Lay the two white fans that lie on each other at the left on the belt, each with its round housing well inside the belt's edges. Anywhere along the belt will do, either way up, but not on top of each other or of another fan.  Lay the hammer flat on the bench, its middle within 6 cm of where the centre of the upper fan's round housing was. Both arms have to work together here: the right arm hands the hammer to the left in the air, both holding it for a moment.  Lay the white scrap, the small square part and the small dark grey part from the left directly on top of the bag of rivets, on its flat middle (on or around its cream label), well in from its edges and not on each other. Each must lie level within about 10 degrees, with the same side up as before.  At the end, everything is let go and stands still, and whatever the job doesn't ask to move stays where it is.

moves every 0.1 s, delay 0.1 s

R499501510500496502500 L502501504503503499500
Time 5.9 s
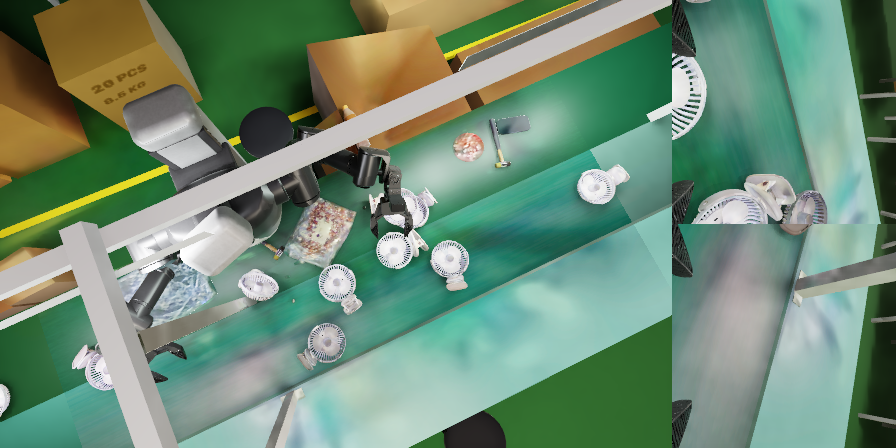C582 R365811155561560448433503425092e353801261 L552806274507557418400502493092e472790357

R499501519500493504500 L504501507507506498500
R497503530501490506500e471491525 L508502514512510496500
R497503536501487507500e464487530 L509503517514513495500e536472527
R493506549502483511500 L513504523519517493500e544462529
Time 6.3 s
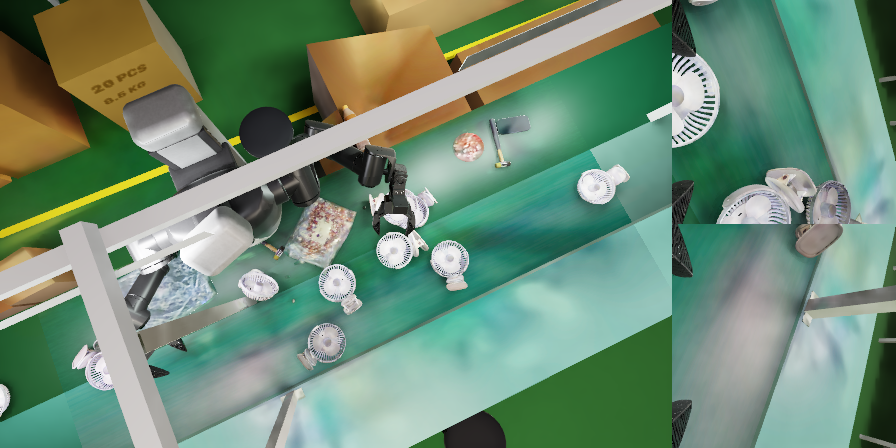C582 R365811164563563455442500418092e346799267 L554807277501566425400506504092e481785362

R493506557502479512500 L516506528523520491500
R493506561502478513500e466474543 L518505530525522491500
R493507563502478513500e465467546 L517505530525522491500
R492508566502477514500 L517504529525522491500e542447512
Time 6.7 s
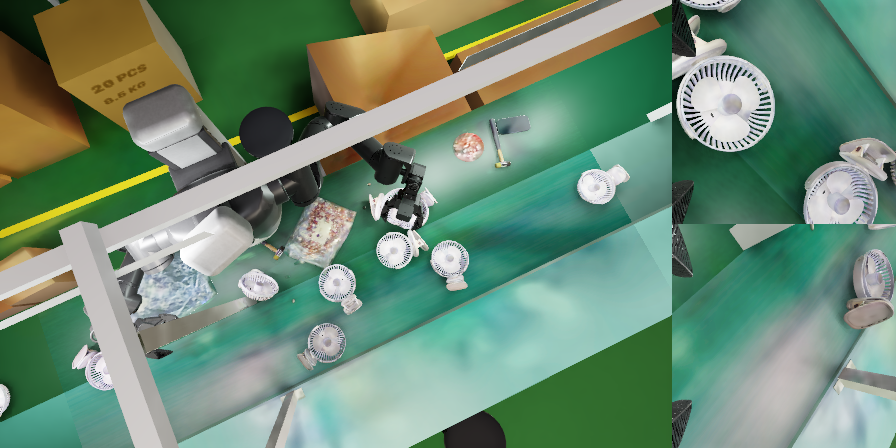C582 R364813186563574475470494405092e334791282 L559808288491586450407511535092e499769371

R492507566502477513500 L516504529524522492500e538446508
R493506565502477513500e479459542 L514504526521519493500
R493506565502477513500e477452542 L512504523518515494500
R492506565503477513500 L509502517513511496500e517471499
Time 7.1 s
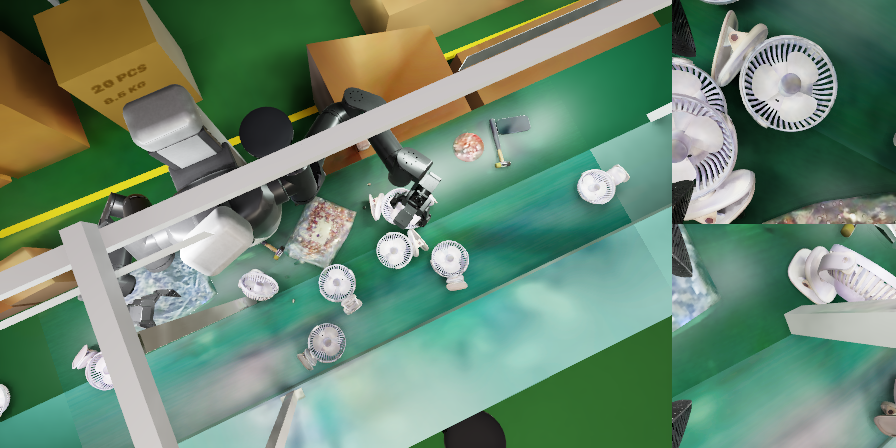C582 R361815211553585495504492400092e326777298 L565810299492598482422505562092e512752374

R493505563503479512500 L507501512510509497500e514472499
R495504552502483510500e491453530 L504501508506505498500
R496503543502486509500e488450524 L501501503
R495502537502488508500
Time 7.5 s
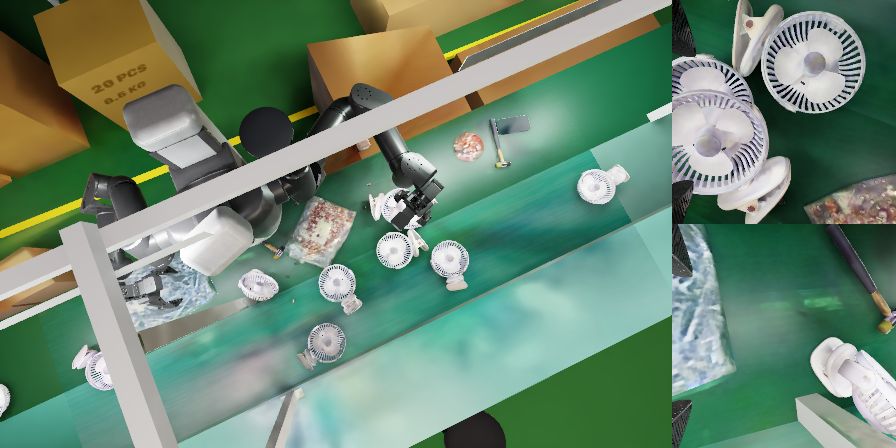C582 R359817233538592509532496405092e322761311 L567810303494600494429500570092e516744373

R497502530502490506500 Le502487501
R499501516501495502500e494476505 Le502487501
R500500506e492483500
R499500503
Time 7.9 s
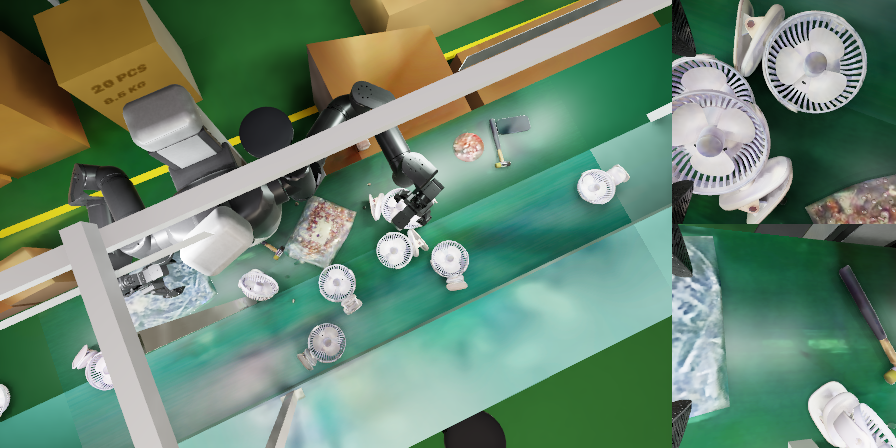C582 R358818242531594514543499410092e320750315 L567810303494600494429500570092e517741374

hold
hold
hold
hold
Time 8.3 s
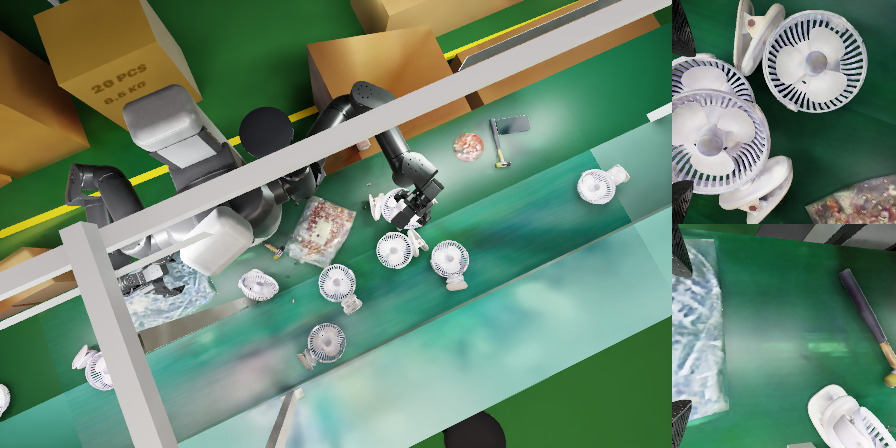C582 R358818242531594515543500410092e319749315 L567810303494600494429500570092e517741374

hold
hold
hold
L498504506500501497494
L495509512500503495494
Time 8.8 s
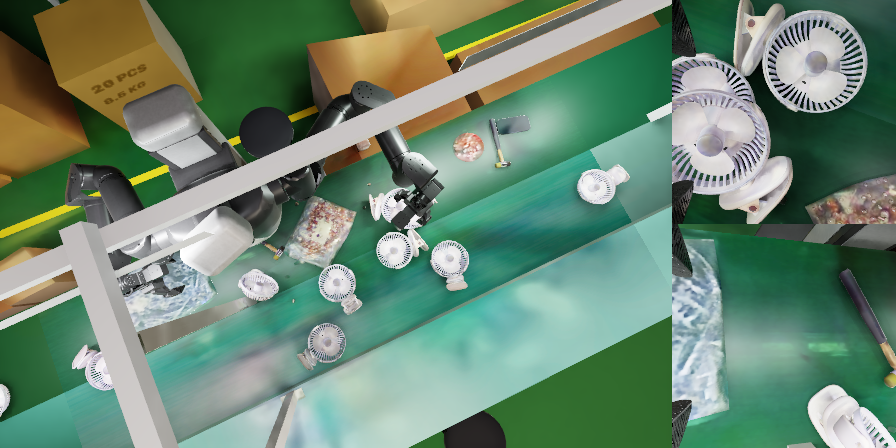C582 R358818242531594515543500410092e319749315 L567810303494600494429500570092e517741374

L489517524501507491479
L486523531501509487482
L479530542501511484464
L475535548502513481473
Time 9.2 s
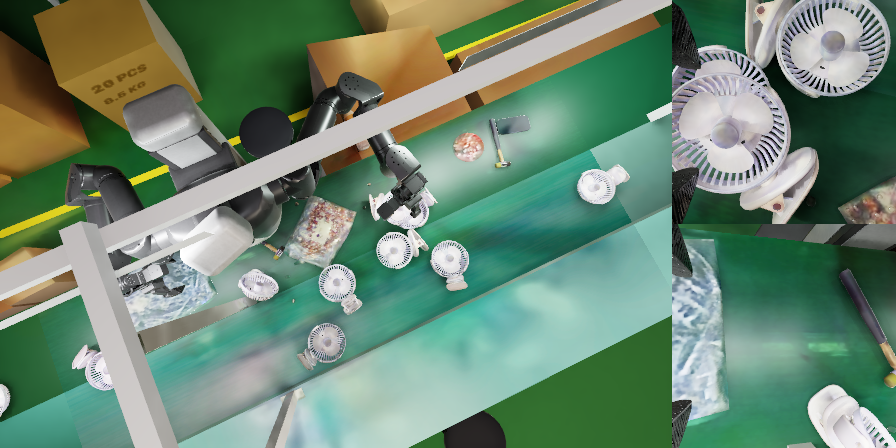C582 R358818242531594515543500410092e319749315 L565817312512599494438513578073e503739382

L474534546502511484466
L474530540501509488477
L482521530501506491479
L485516522501504494488
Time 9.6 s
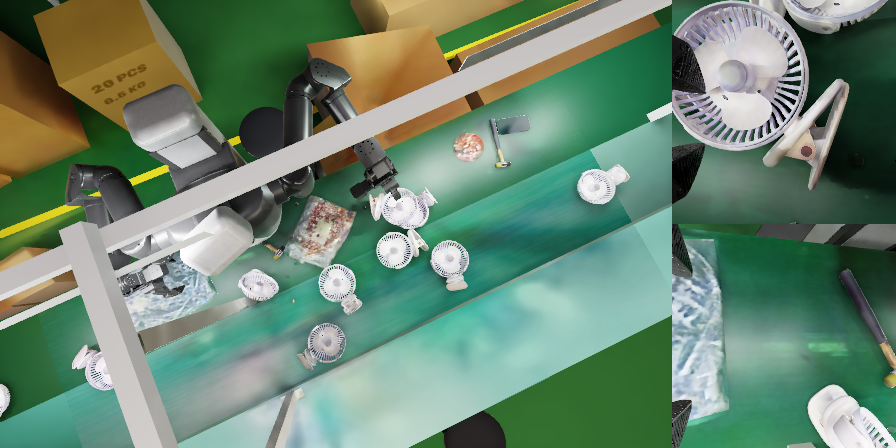C582 R358818242531594515543500410092e319749315 L559827326534594492455524586039e480734388

L491509509501503498493e490491501
L493505505e499493500
hold
hold
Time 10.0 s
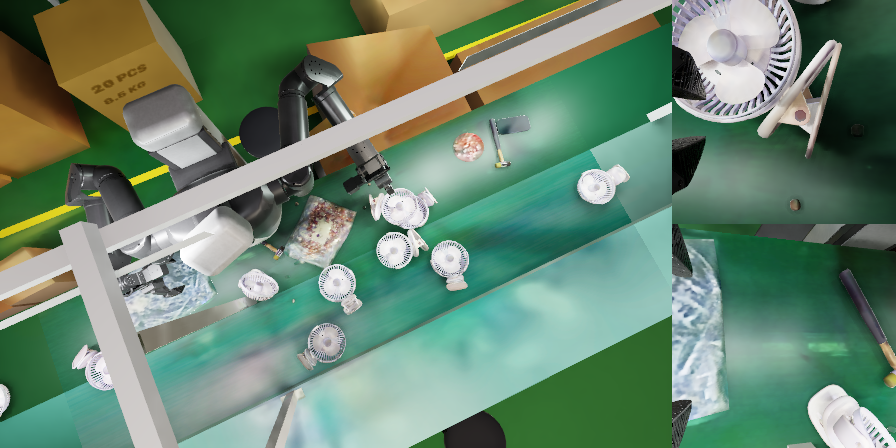C582 R358818242531594515543500410092e319749315 L555831331538592492460524588028e474732389

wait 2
L503508499
L506516497499500500500
L510524496
L511528496
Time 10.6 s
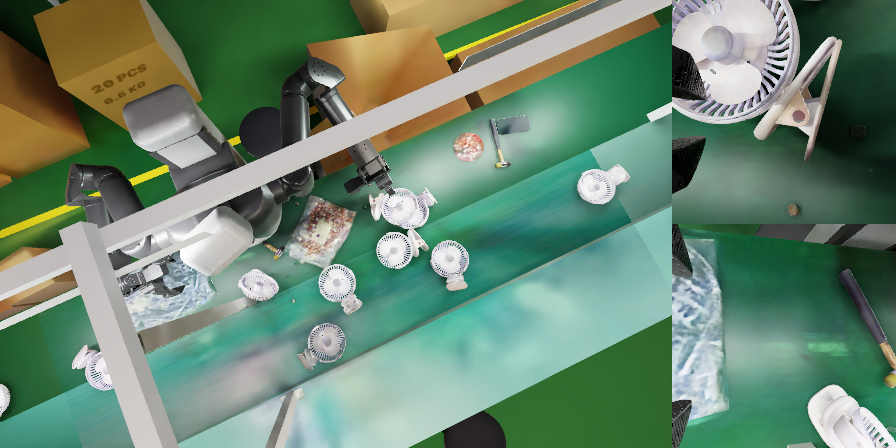C582 R358818242531594515543500410092e319749315 L557835331538592491460525588028e476734389

L510524497
L507519497
L504510499499500500473
L502504499499500500473
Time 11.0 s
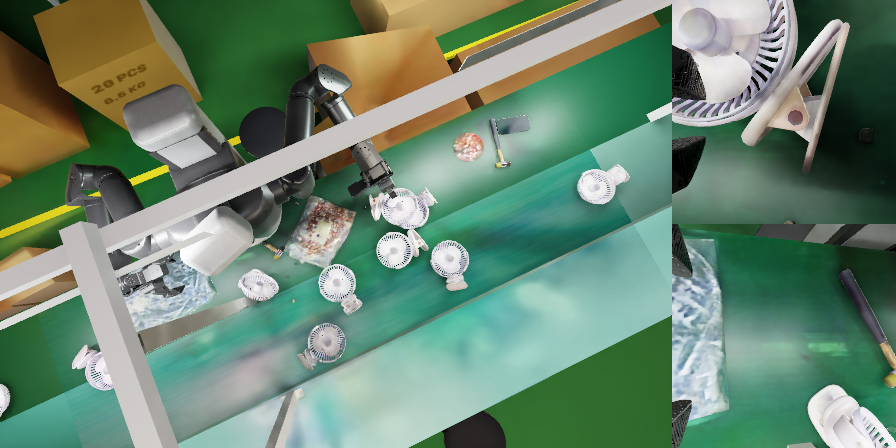C582 R358818242531594515543500410092e319749315 L560843330538592491460525588028e481739388

L501501501500500500481
L500501501500499500487
L500501501500499500487
L500501500500500500487
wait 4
L500493501
L500485501
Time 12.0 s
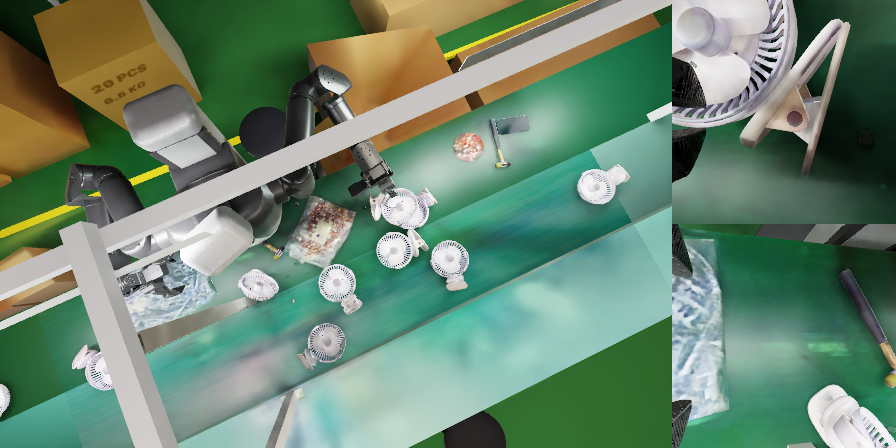C582 R358818242531594515543500410092e319749315 L560843330538592490460526588015e481739388

L501470499
L501459497
L505451480501500501490
L506450466502500503490
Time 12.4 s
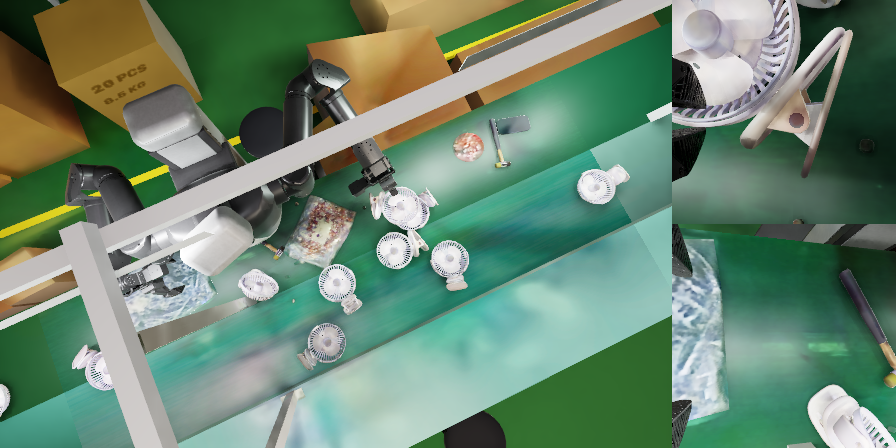C582 R358818242531594515543500410092e319749315 L560834329537592490459526588014e479735388

L509456446501502504490
L510464438500502504490
L510477432500503505490
L508487430501502506490
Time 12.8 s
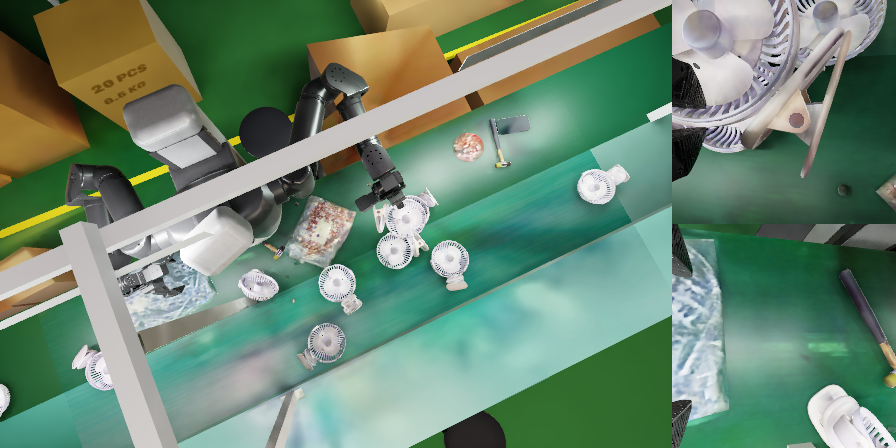C582 R358818242531594515543500410092e319749315 L562819314529596494456519588014e494736386

L508495430501502507490
L507497429501502508490
L508498431502501508490
L508497431502501507490
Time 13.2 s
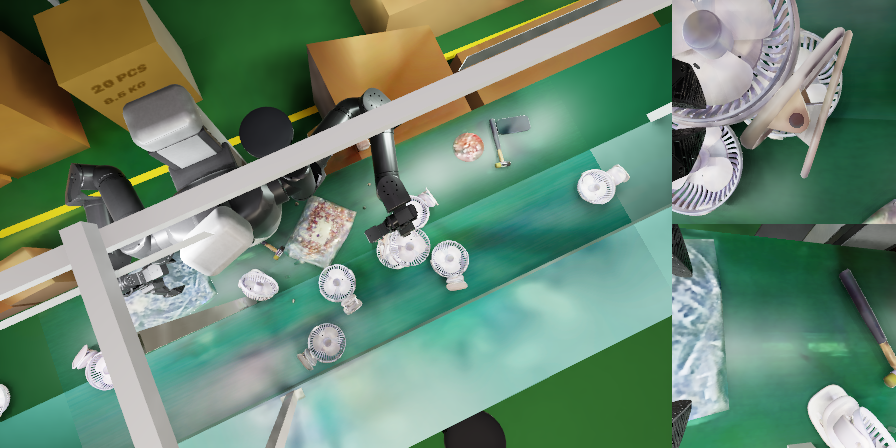C582 R358818242531594515543500410092e319749315 L565816284516599496455511588014e525739366

L508499433502502507490
L508500433502501507490
L509513437502500505490
L510525441501501503490
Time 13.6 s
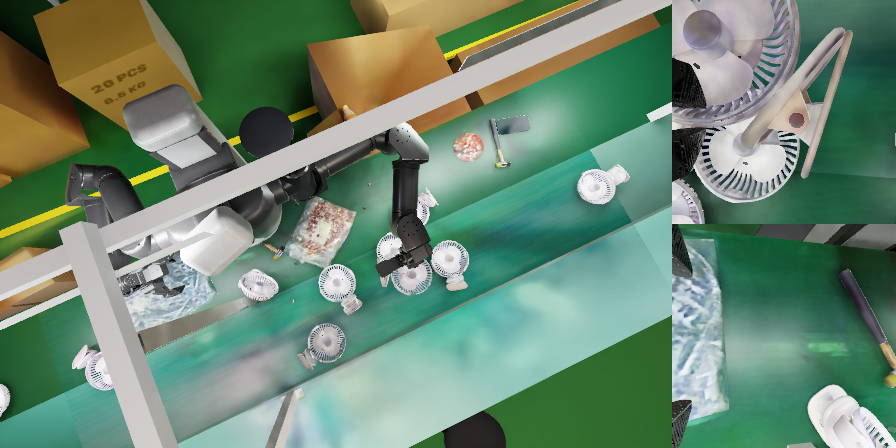C582 R358818242531594515543500410092e319749315 L567818257504600498454503589014e543733340

L507541456502501502490
L505551467502501502490
L502553484
L502550496
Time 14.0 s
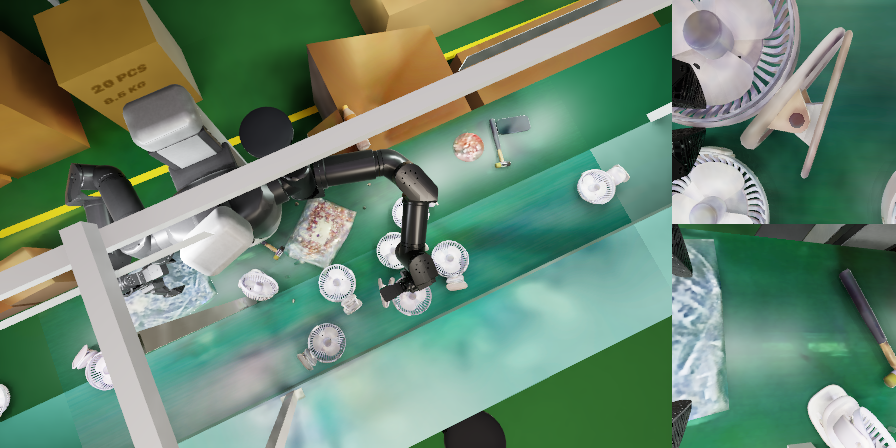C582 R358818242531594515543500410092e319749315 L570833240500600499455501589014e549729316

L500538502
L499528502
L499520499
L499516499
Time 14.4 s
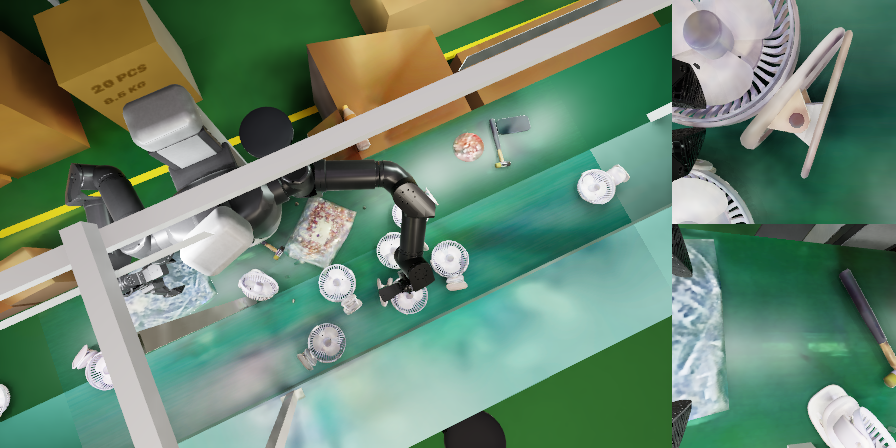C582 R358818242531594515543500410092e319749315 L570848240500600500455500589014e549733308

L499508498500500500515
L499503498500500500514
L498502497500501500512
L499501500500500500505
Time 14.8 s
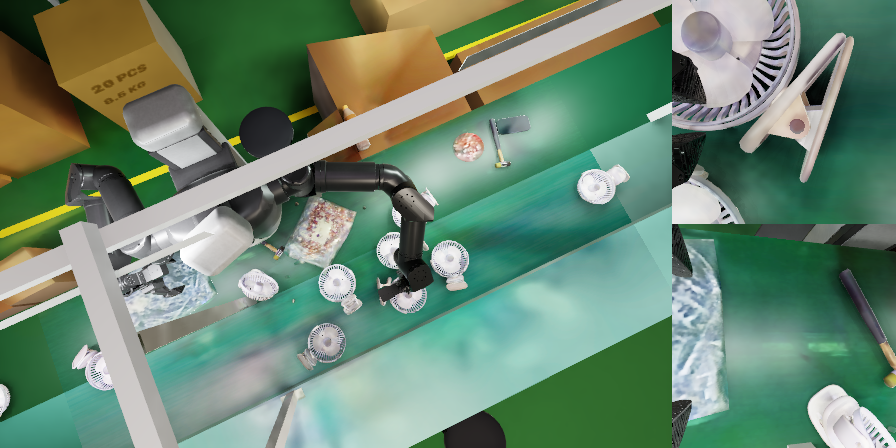C582 R358818242531594515543500410092e319749315 L570850240500600500455500589022e549734306

hold
hold
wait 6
L500492500
L500484500
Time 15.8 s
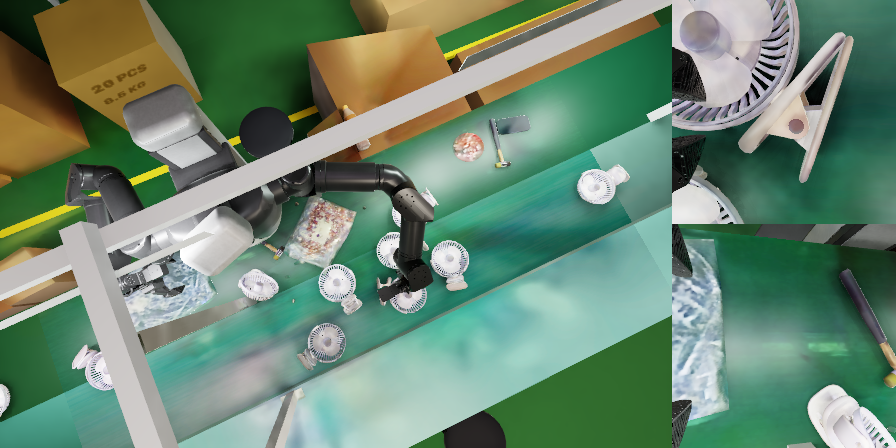C582 R358818242531594515543500410092e319749315 L570850240500600500455500589026e549734306

L501468498
L501457497
L494446493499504500500
L486441492499508501500
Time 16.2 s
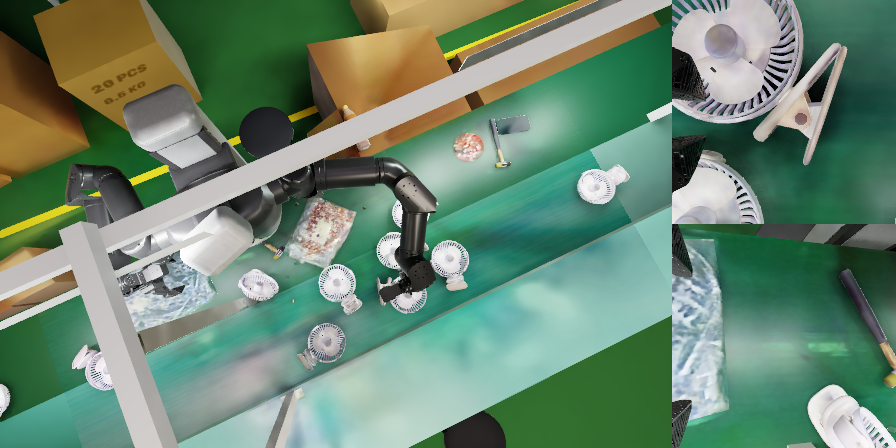C582 R358818242531594515543500410092e319749315 L569838241500600502455498590026e549730311

L464461486499519503500
L446483482500529504500
L434497485503534505500
L435498484503534505500
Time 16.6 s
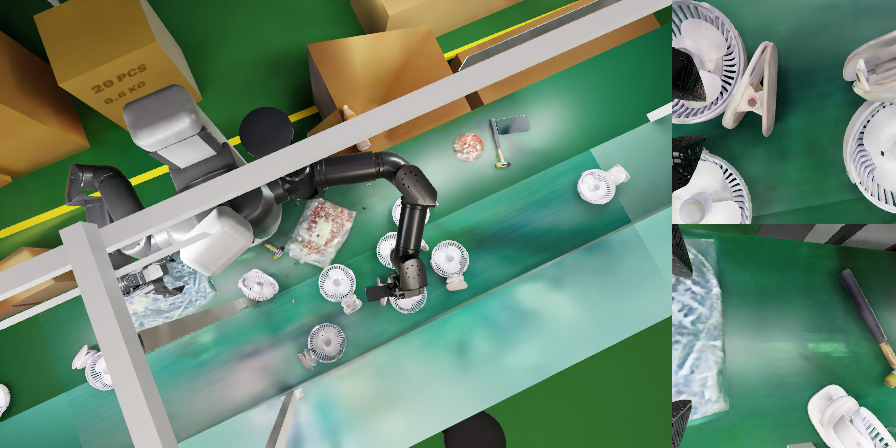C582 R358818242531594515543500410092e319749315 L554825236496600503484497599026e549727313

L435500485503534505500
L435500485503534505500
L435500485503534504500
L436500484503534504500
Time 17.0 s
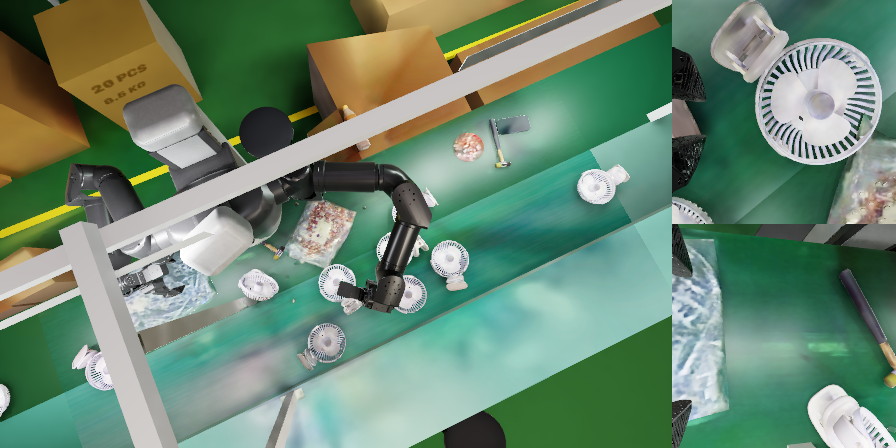C582 R358818242531594515543500410092e319749315 L527825229492599509532494595026e548725300

L436500485503534504500
L437500484503534504500
L437503484503534505500
L438506484502533505500
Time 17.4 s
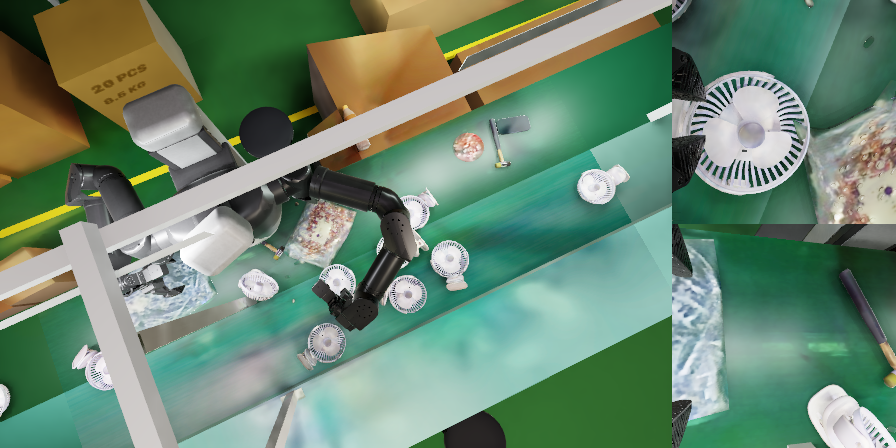C582 R358818242531594515543500410092e319749315 L501825223491598517572494569026e541725280

L441518485502528504500e462511446
L443529485502523503500e457517449
L449538488502520501500
L450542490502518502500
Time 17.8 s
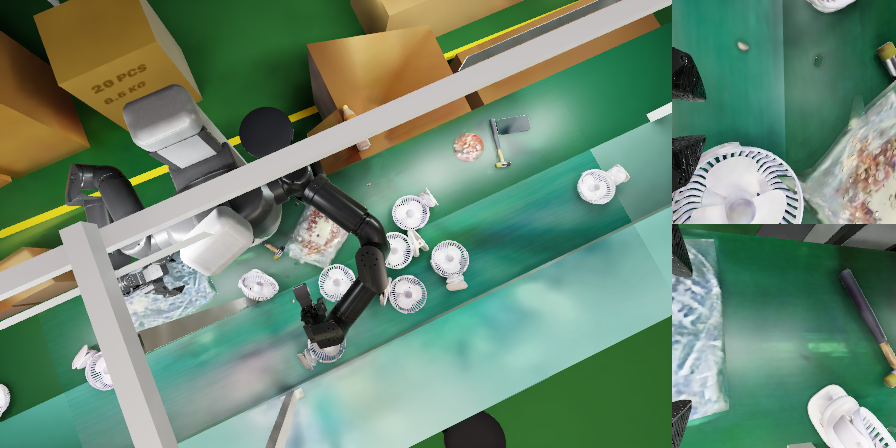C582 R358818242531594515543500410092e319749315 L478833216494597522593498537026e526731260

L456537491502515502505
L462532491501513502505
L473523493500509501500
L480516496501506500500e477524494
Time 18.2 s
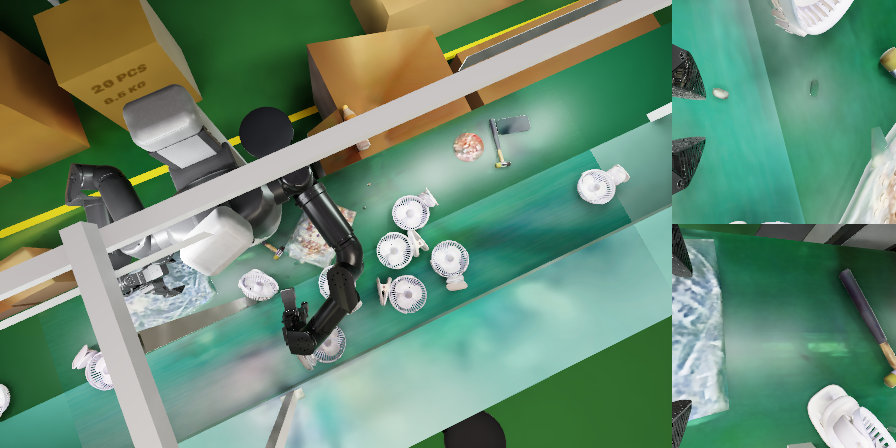C582 R358818242531594515543500410092e319749315 L462847213496597525599500517029e510741248

L491508497e489517499
L494503499
hold
hold
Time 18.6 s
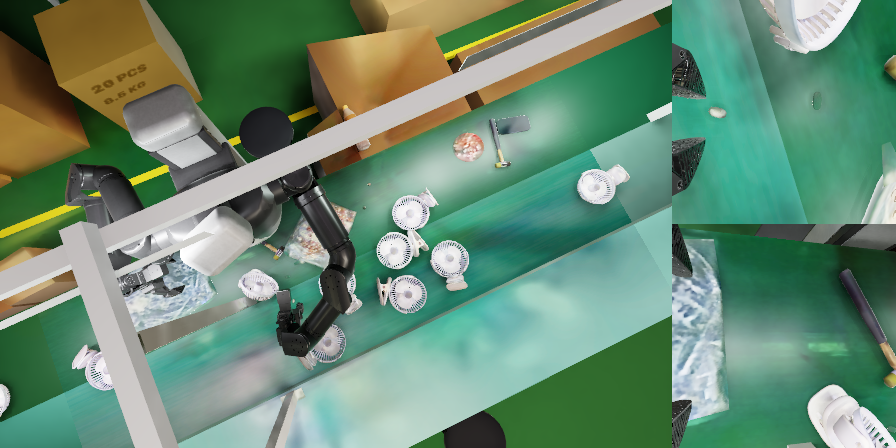C582 R358818242531594515543500410092e319749315 L458850212497597526599500514030e504747247

hold
L499508500
L498515501
L496523505
L496527508e494522505
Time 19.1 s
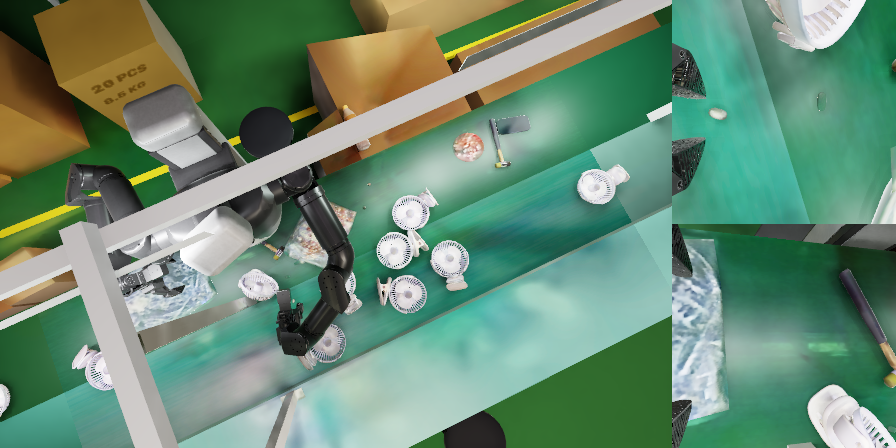C582 R358818242531594515543500410092e319749315 L458854211497597525599500513030e503749247

L497520507e497520506
L496511505
L499505501
L500505501
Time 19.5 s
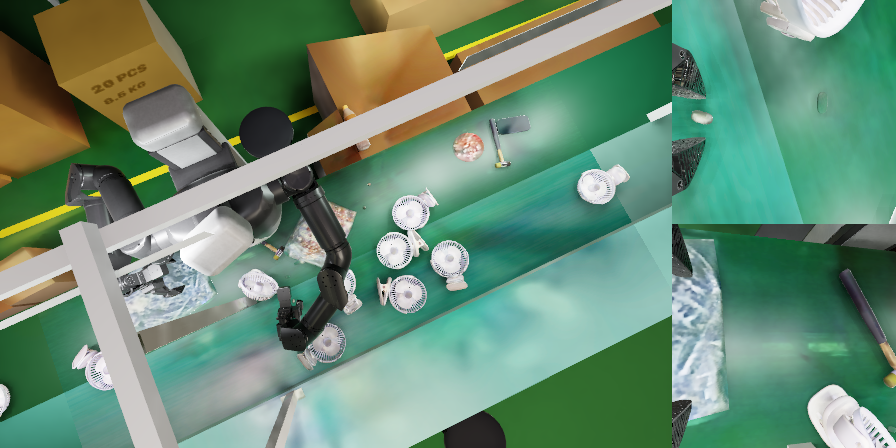C582 R358818242531594515543500410092e319749315 L457860213497597526599499513030e501755248

L500504501
L500503501e501506503
L500503501e501506503
L499503502
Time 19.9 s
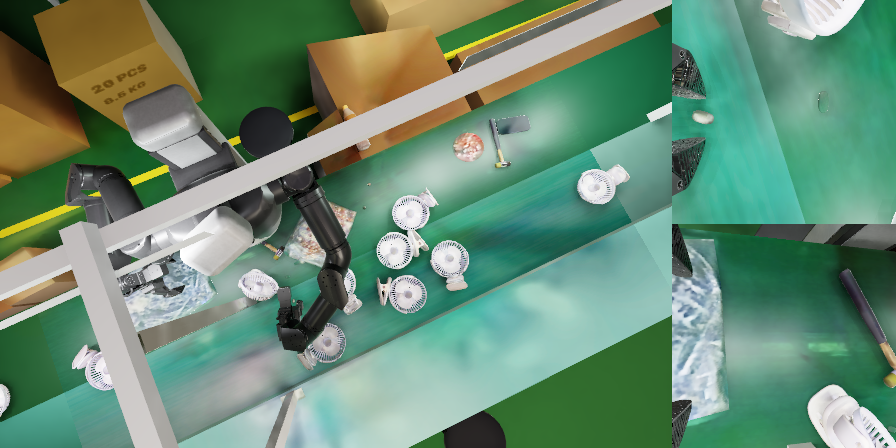C582 R358818242531594515543500410092e319749315 L457860213497597526599500513030e501756248

L500503502
L500503502
L500503501
L500503502
L500503502
L500503502
L500503502
L500503501
L500503501
L500502502
L500500502
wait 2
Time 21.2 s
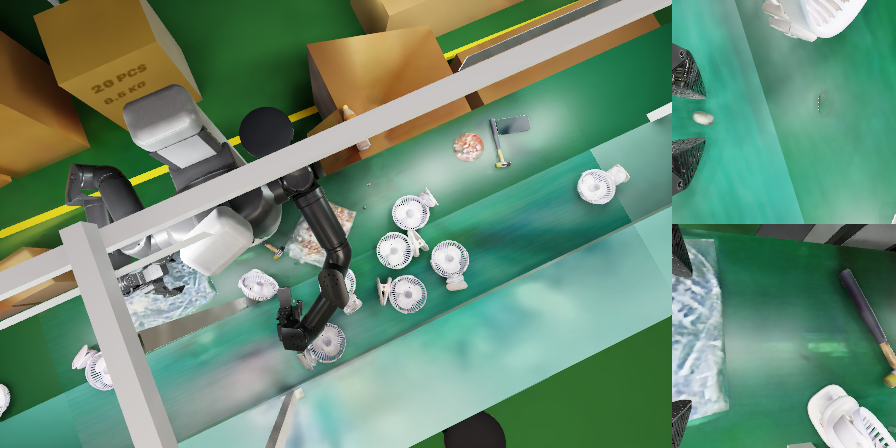C582 R358818242531594515543500410092e319749315 L457860213497597526599500513030e501756249

L501500501500500500470
L501500501500500500470
L501501500500500500478
L502501499500500500491
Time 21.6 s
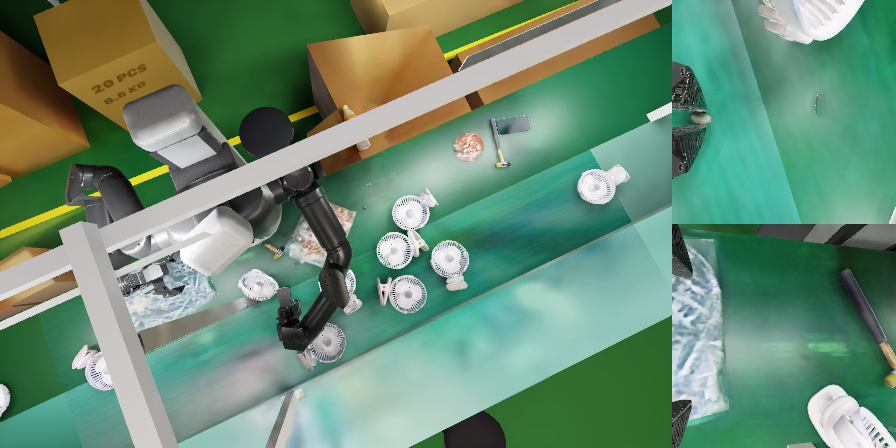C582 R358818242531594515543500410092e319749315 L456860214496597526599500513010e502756249

L502501500500500500491
L501501500500500500491
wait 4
L501494498
L501487496
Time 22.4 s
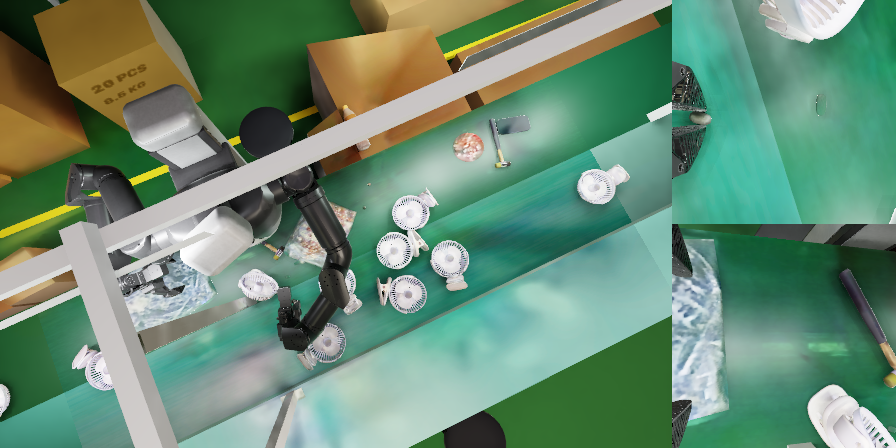C582 R358818242531594515543500410092e319749315 L457860214496596526599500513010e502756249

L505473497500499500491
L507464498
L518461512499497501491
L527461527499495501491e558482531
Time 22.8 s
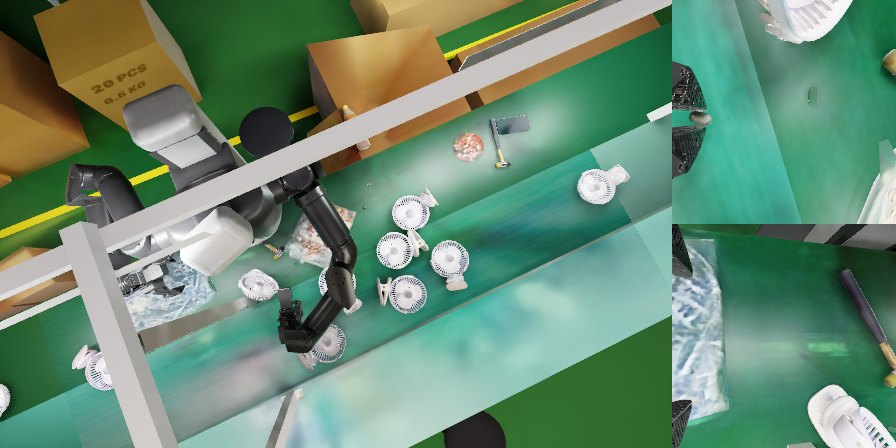C582 R358818242531594515543500410092e319749315 L460850214497596526599499515010e509751251

L533464539499493501491e562483542
L529466542499491502492
L528476548500489501491
L526485552500486501492
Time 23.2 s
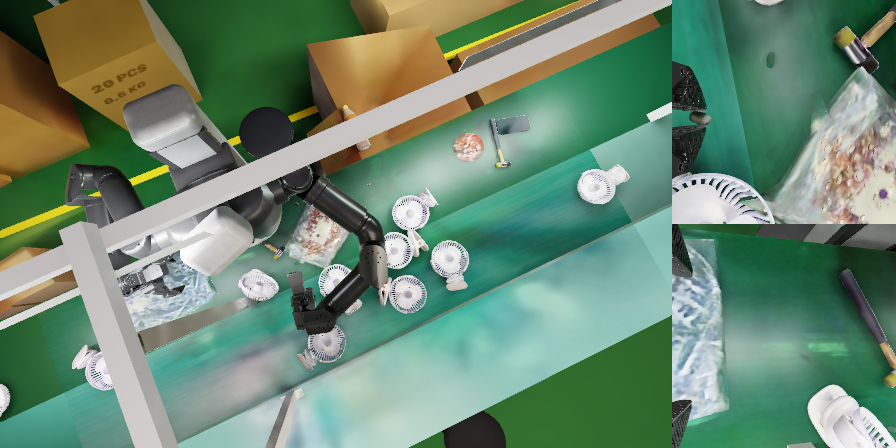C582 R358818242531594515543500410092e319749315 L472838230494597525596499527010e531745268

L524495558500484501491
L522500559500482501491
L517507561500482501491
L515512561500483501492
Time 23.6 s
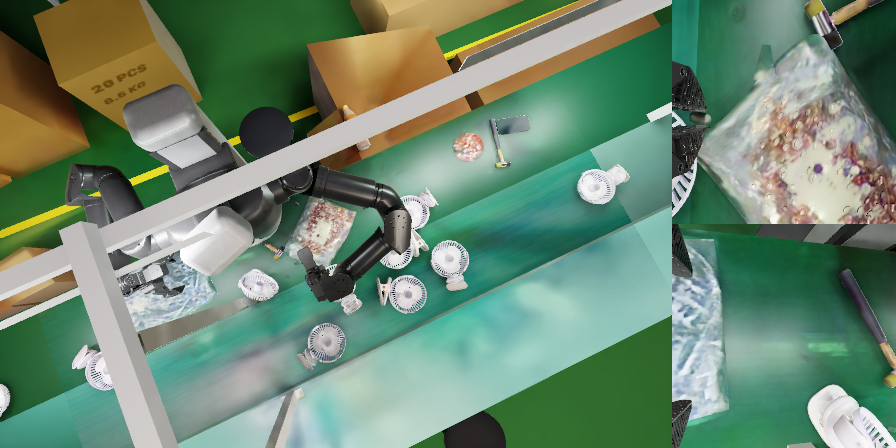C582 R358818242531594515543500410092e319749315 L483837251489597522587499549010e545742293

L512518561501484502492
L510522559501484501491
L507524549501487501492
L504524540501490502492
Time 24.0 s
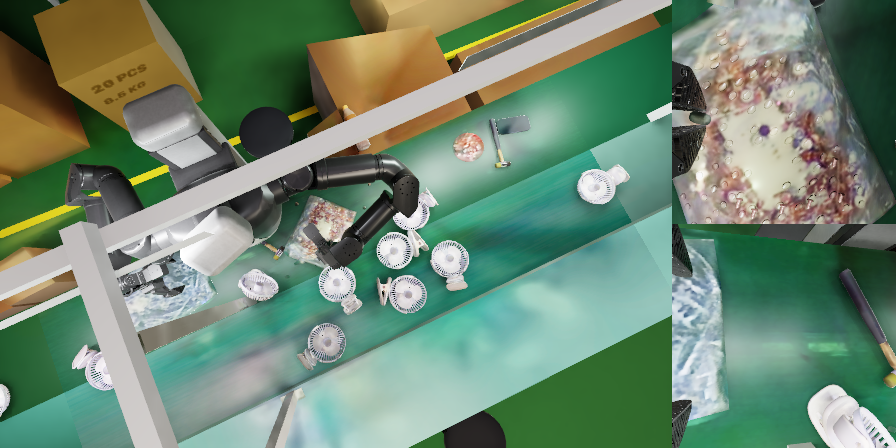C582 R358818242531594515543500410092e319749315 L488845273484597518574500567010e548741318

L502521523501495501492
L500519513
L499514502
L499511501
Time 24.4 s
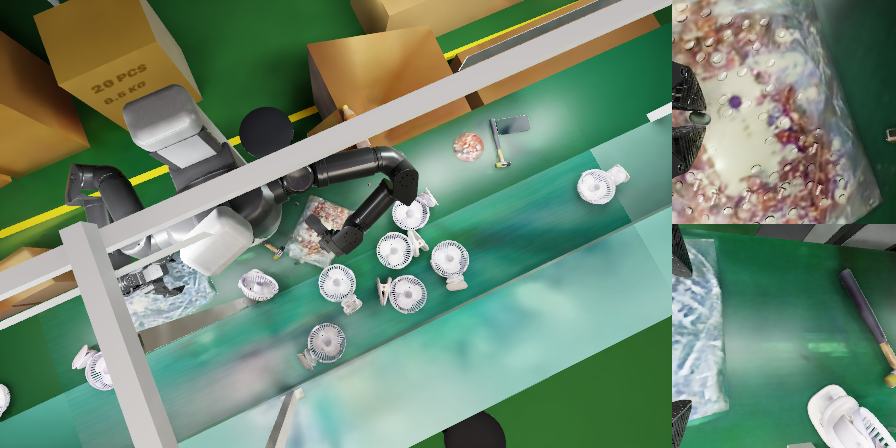C582 R358818242531594515543500410092e319749315 L489853282482597518570500572010e547742325

L499506499
L499502499
L499500499500500500514
L499500499500500500510
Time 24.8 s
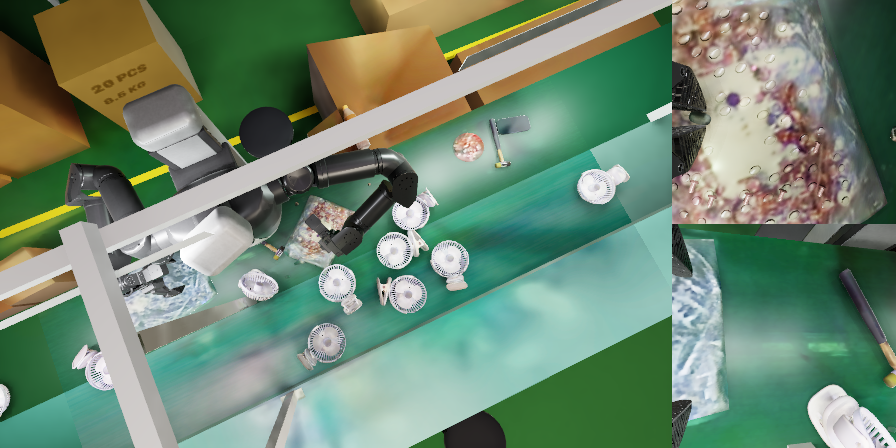C582 R358818242531594515543500410092e319749315 L489855282482597518570500572010e547743324

L499500499500500501508
hold
hold
hold
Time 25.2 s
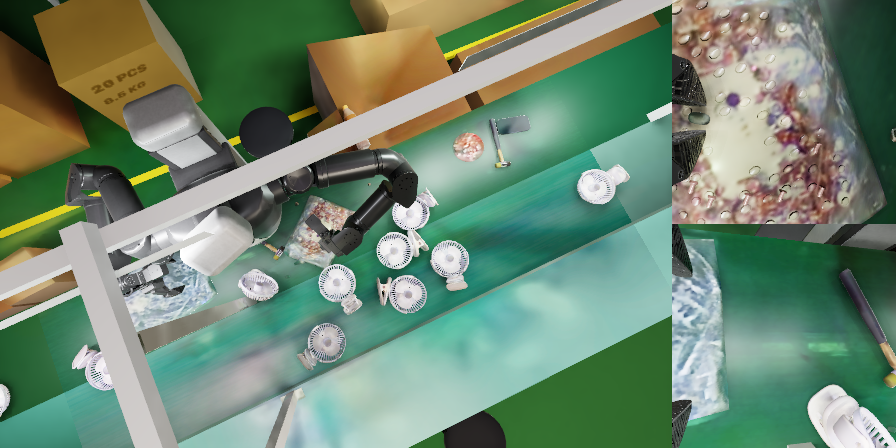C582 R358818242531594515543500410092e319749315 L489855282482597518570500572018e547743324

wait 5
L500492500
L500485500
L492481508501503500500
L484481517501506501500
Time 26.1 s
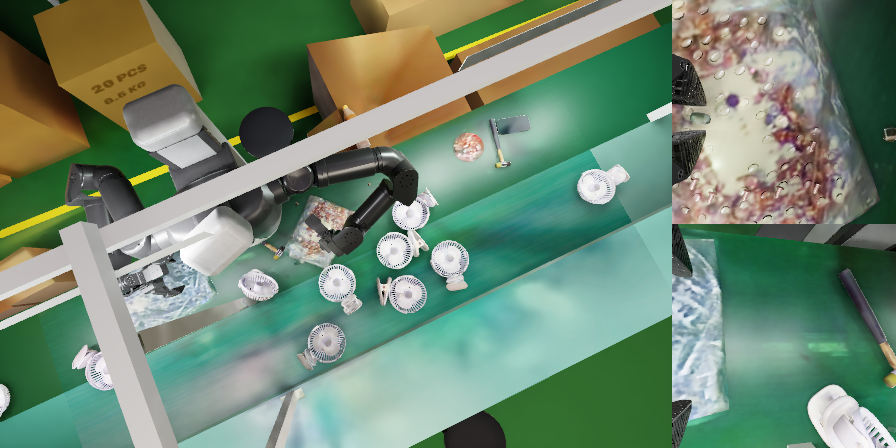C582 R358818242531594515543500410092e319749315 L488852283481596519570499571018e547742325

L470489532503511503506
L462497543505514504506
L455501550506515504508
L455501551506515504506
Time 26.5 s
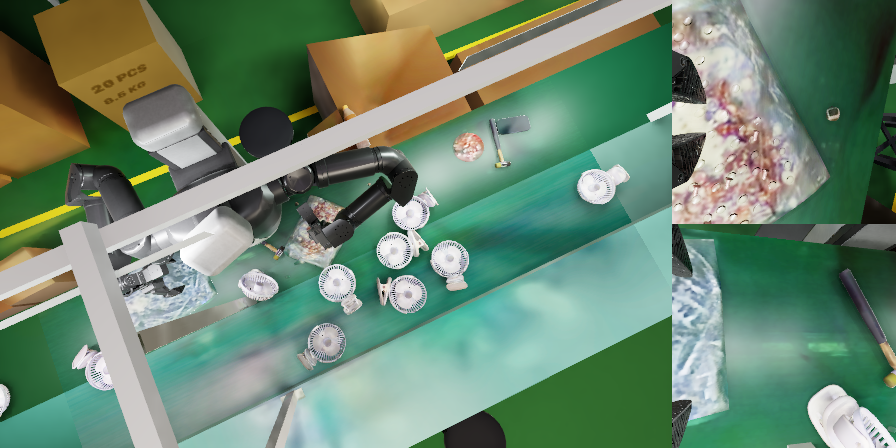C582 R358818242531594515543500410092e319749315 L479848292482595524579499561022e547743326

L460500546506513504506
L466500539506511504500
L476500528504508503500
L483500521503506502500
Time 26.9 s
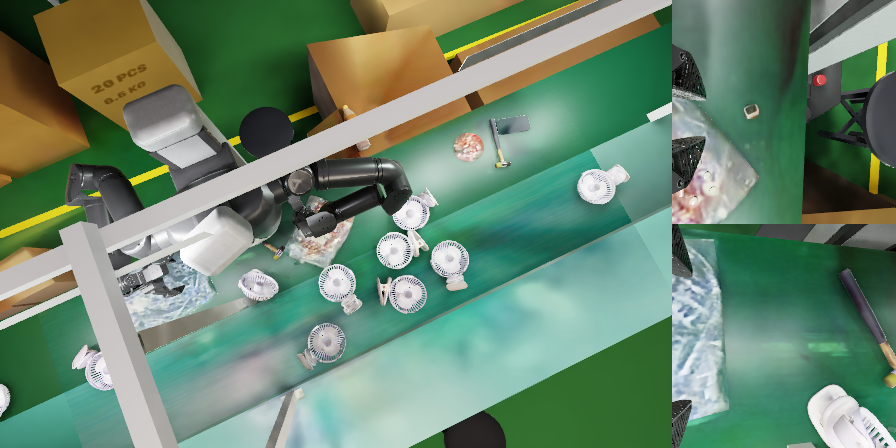C582 R358818242531594515543500410092e319749315 L463849310483592535589500545029e545751319

L492499511501503501500
L496499505
hold
hold
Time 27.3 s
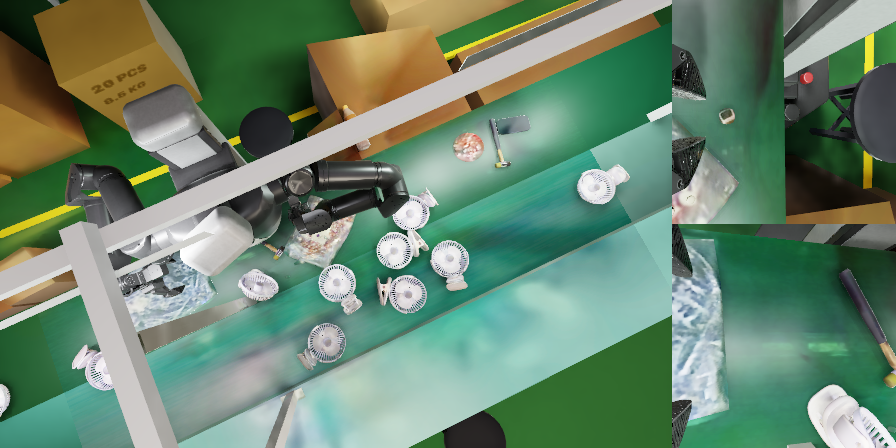C582 R358818242531594515543500410092e319749315 L460849314483592537591500541029e545754317

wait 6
L498507503
L497513506
L495521511
L494525513
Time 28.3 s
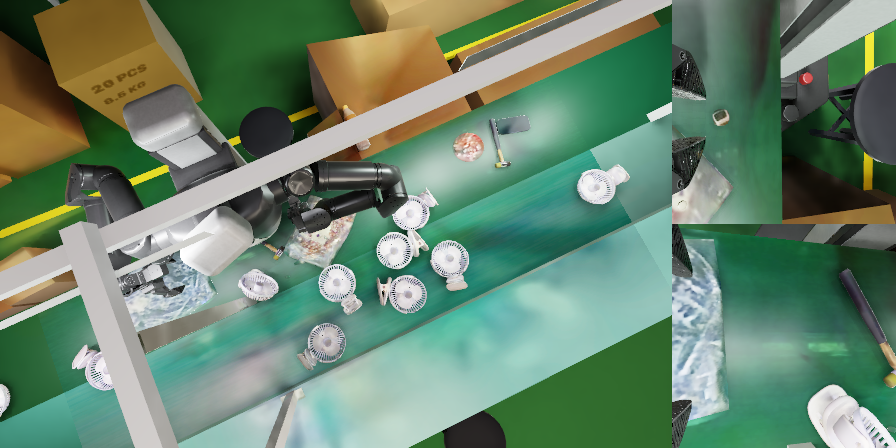C582 R358818242531594515543500410092e319749315 L458852315483592536591501541029e544755317

L495521513
L497515510
L498509504
L500506501
